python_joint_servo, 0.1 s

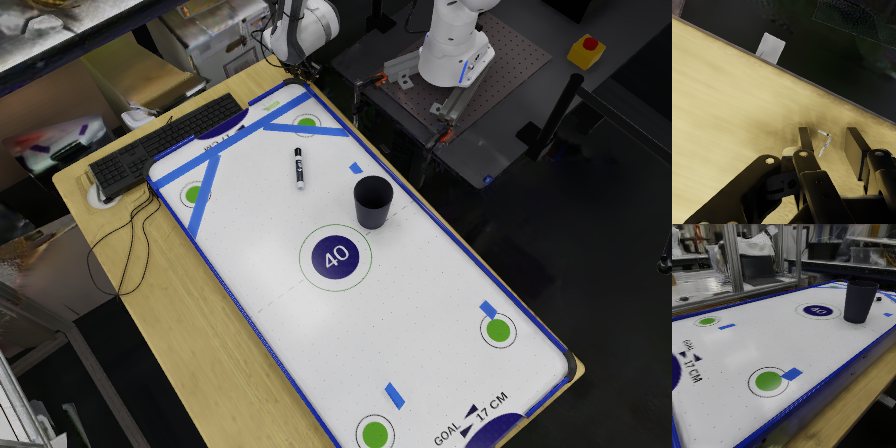R joints -23 28 -11 -146 56 172 -112, 284 -287 12, 1 0 -100, -37 93 0, 30. Camera 898 602 1188, -28 -35 -89, -75 66 -2
arm.servo_j([-0.407, 0.480, -0.194, -2.549, 0.969, 2.994, -1.948])
arm.gripper.move(0.030)

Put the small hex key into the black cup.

arm.servo_j([-0.404, 0.495, -0.197, -2.540, 0.966, 2.994, -1.943])
arm.gripper.move(0.028)
